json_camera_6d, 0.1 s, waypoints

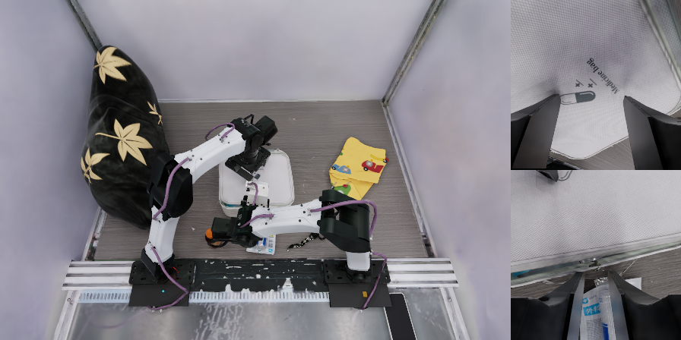R 9 135 925, 18 -42 89, 98 14 -13, 28. L 0 3 974, -6 30 95, 57 -77 28, 69. Camera 947, -2 -51 -86
{"right": {"position": [0.009, 0.135, 0.925], "rotation": [0.066, -0.899, -0.433, 0.982, 0.135, -0.132], "gripper": 0.028}, "left": {"position": [0.000, 0.003, 0.974], "rotation": [-0.820, -0.559, 0.122, 0.569, -0.773, 0.280], "gripper": 0.069}}

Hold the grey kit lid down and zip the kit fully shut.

{"right": {"position": [0.010, 0.132, 0.923], "rotation": [0.085, -0.898, -0.431, 0.981, 0.150, -0.119], "gripper": 0.016}, "left": {"position": [0.000, 0.027, 0.993], "rotation": [-0.813, -0.565, 0.140, 0.575, -0.739, 0.351], "gripper": 0.070}}
